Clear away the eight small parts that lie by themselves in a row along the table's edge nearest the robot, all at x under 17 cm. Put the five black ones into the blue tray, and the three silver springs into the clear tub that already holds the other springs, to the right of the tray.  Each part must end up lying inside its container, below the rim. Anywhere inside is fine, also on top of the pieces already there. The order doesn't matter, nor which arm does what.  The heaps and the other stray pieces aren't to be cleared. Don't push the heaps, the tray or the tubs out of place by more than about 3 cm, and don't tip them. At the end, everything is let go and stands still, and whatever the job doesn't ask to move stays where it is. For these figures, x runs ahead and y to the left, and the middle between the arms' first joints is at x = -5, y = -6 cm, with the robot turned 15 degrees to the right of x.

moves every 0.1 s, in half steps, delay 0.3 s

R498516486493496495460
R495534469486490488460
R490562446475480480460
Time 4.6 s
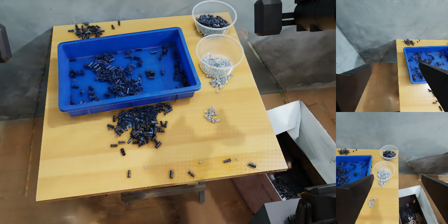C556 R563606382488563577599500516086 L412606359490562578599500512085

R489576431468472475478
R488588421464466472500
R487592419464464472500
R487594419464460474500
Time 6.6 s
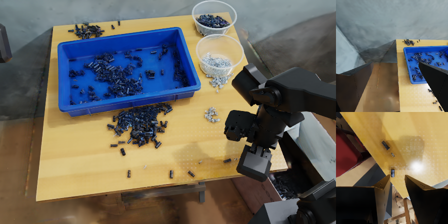C556 R555668333499600501541500591026 L412606359490562578599500512085

R499504494500498500500
R499506492
R501506494500496500500
R501506494
R499506494
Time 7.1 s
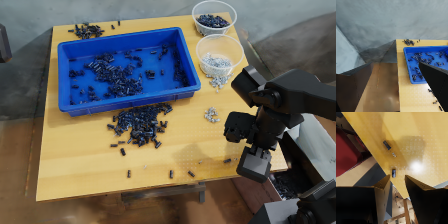C556 R555669332499600501540500591026 L412606359490562578599500512085

R499504496
R500506498
R500508500
R500508500
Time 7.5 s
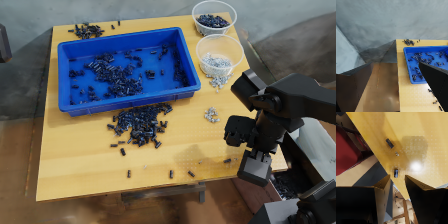C556 R555670331499600501539500592026 L412606359490562578599500512085

R500508500
R500510500
R500510500
R500510500
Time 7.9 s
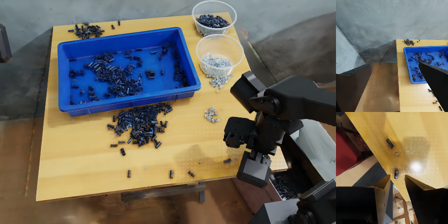C556 R555671331499600501539499592026 L412606359490562578599500512085

R500510500
R500510500
R500510500
R500510500
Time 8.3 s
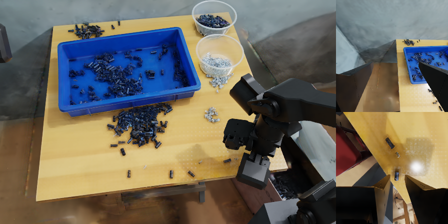C556 R555673331499600501539499592026 L412606359490562578599500512085

R500508500
R500508498
R500510500
R500510500
